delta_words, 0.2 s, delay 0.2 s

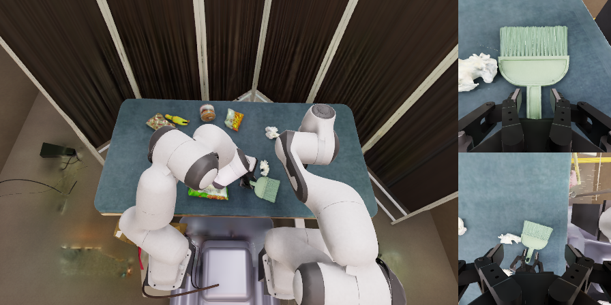R 295 942 499, 1 100 2, -5 2 -100, 85. L 142 1229 526, 47 87 -17, -34 0 -94, 42. Camera 1253, 2 87 49, 100 -2 0

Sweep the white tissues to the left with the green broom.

L down 8 away 1 tipaway 0 open 1
